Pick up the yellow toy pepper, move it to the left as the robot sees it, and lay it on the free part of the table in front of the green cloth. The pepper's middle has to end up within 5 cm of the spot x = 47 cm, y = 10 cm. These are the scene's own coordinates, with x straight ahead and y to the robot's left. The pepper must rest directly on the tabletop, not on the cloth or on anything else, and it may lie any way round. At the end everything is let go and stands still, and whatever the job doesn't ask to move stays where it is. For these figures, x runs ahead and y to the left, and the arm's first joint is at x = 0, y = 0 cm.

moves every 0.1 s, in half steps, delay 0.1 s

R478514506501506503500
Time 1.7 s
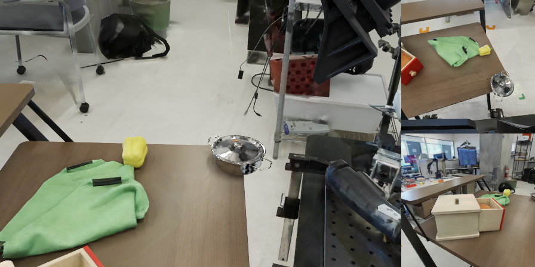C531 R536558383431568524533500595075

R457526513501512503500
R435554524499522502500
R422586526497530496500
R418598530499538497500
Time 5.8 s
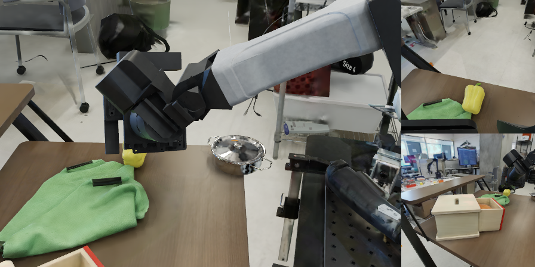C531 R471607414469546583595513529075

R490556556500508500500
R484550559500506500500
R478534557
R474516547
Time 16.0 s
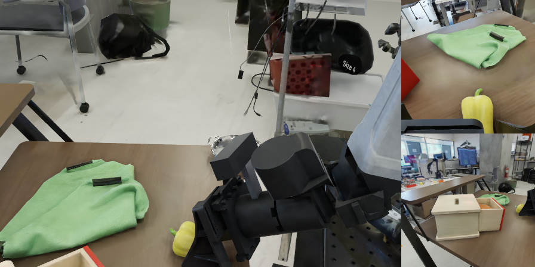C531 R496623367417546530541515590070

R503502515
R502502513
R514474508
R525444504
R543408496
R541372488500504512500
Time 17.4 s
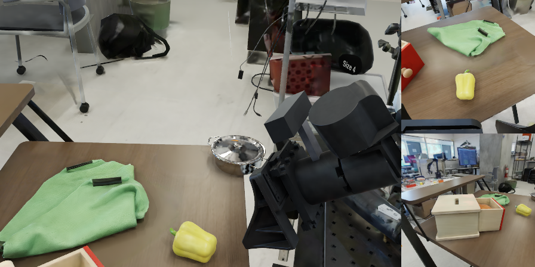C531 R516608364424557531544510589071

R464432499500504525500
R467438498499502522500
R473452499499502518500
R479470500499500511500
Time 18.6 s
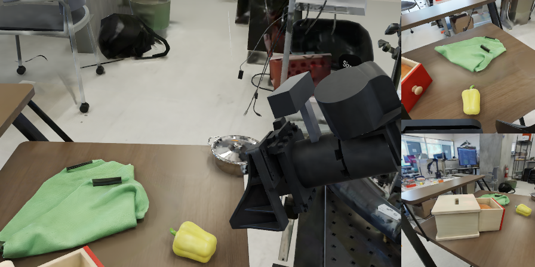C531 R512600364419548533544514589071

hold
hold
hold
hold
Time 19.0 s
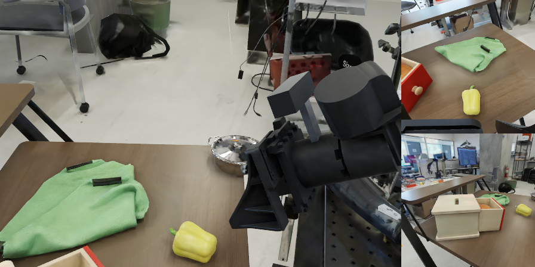C531 R512600364418548533544515589071

hold
hold
hold
hold
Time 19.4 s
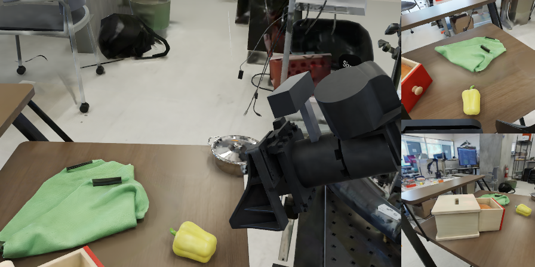C531 R512600364418548533544515589071

done
